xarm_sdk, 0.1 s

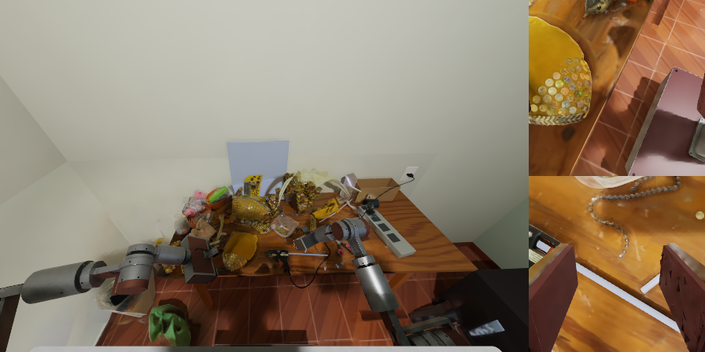R 551 -178 118, 45 23 -86, 48 -88 1, 40. L 408 160 193, 29 -60 -75, -90 -44 1, 84. Base. Camera 58 1 876, 80 0 -61, 0 -100 0
right.set_servo_cartesian([551.0, -177.6, 117.9, 179.2, -30.2, 28.8])
right.set_gripper_position(406)
left.set_servo_cartesian([408.5, 160.4, 192.8, 179.3, -41.8, -63.3])
left.set_gripper_position(850)
base.move(0.0, 0.0, 0.0)

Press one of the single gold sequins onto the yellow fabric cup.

right.set_servo_cartesian([551.1, -177.6, 118.1, 179.2, -30.2, 28.8])
right.set_gripper_position(403)
left.set_servo_cartesian([408.3, 160.5, 192.6, 179.3, -41.8, -63.3])
base.move(9.6, 2.7, 0.0)
